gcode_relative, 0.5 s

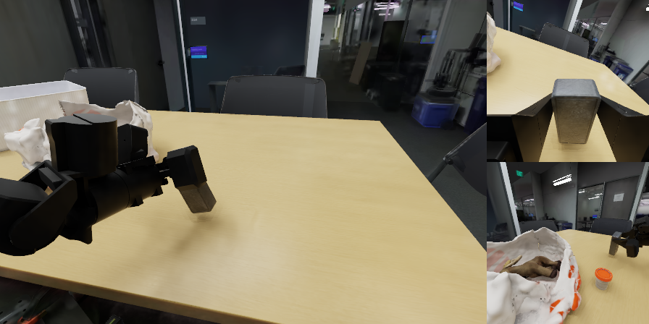R 429 29 121, 95 24 -21, 30 -89 34, 46. Camera 170 -320 339, 71 54 -45, 60 -80 -2

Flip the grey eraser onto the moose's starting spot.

G91 G1 X1.0 Y-14.8 Z-4.1 A15.9 B-7.7 C-10.7 S41.4
